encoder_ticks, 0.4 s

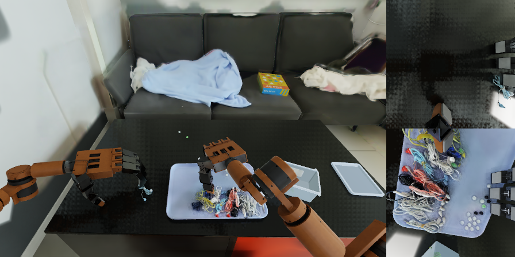R joints 137 -88 -131 -90 -5 67 25, 534 -94 53, -44 -11 -89, -69 67 26, 103, tips -131 -35 145, -211 -152 119, -186 -182 117, -161 -209 104. L joints -126 -46 -46 59 -144 -67 -74, 515 327 16, -17 21 -96, 87 -42 -25, 115, tips -131 42 141, -208 167 92, -184 200 96, -153 224 94. Torso joints 214. Base. Camera 86 0 668, 79 -1 -61, -1 -100 0
3610,1052,558,1019,1994,2816,2329,103,-131,-35,145,-211,-152,119,-186,-182,117,-161,-209,104,618,1524,1527,2715,404,1281,1209,115,-131,42,141,-208,167,92,-184,200,96,-153,224,94,214,0,0,2048

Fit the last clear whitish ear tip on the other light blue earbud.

3611,1045,556,1023,1989,2817,2332,103,-131,-34,145,-210,-152,119,-186,-183,117,-161,-210,104,614,1525,1532,2717,411,1288,1199,114,-131,43,141,-208,167,92,-184,200,97,-153,224,95,214,0,0,2048
